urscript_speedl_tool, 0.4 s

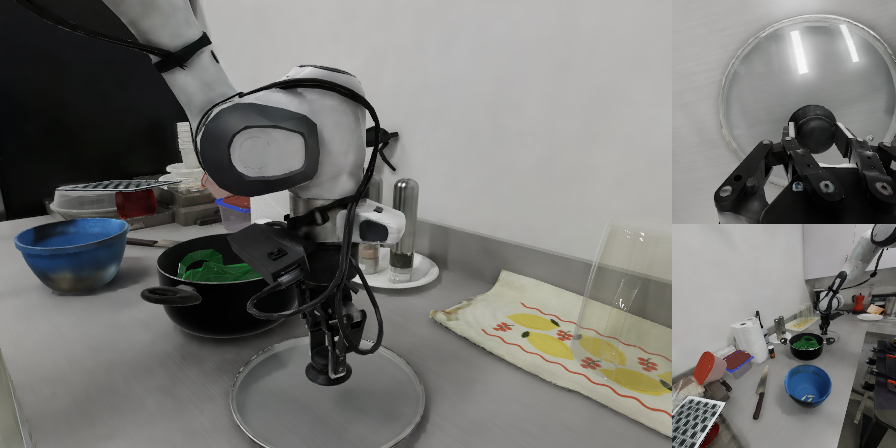R -5 314 454, 0 100 -3, -51 3 86, 47. Camera 368, 1 29 96, 100 -2 0

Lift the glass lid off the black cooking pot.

speedl(in_tool([0.001, -0.001, 0.021, 0.01, 0.00, -0.01]), a=5)
rq_move(237)
